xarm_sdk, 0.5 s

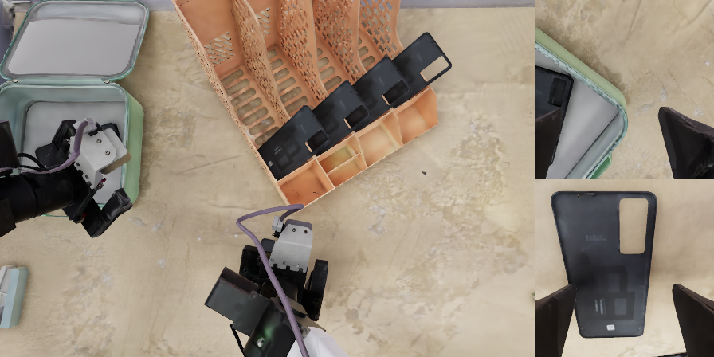R 195 -6 24, 31 -10 -94, -20 -98 4, 88. L 371 266 135, 36 -46 -81, -80 -60 -1, 88. Camera 299 1 713, 13 2 -99, -1 -100 -2
right.set_servo_cartesian([194.8, -5.9, 23.5, 177.5, -19.2, -10.8])
right.set_gripper_position(847)
left.set_servo_cartesian([371.3, 266.0, 135.0, -179.5, -35.6, -53.1])
left.set_gripper_position(847)

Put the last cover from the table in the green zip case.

right.set_servo_cartesian([203.5, -23.0, 115.8, 187.9, -33.6, 4.9])
right.set_gripper_position(849)
left.set_servo_cartesian([327.6, 191.4, 132.7, -181.8, -37.4, -34.8])
left.set_gripper_position(850)
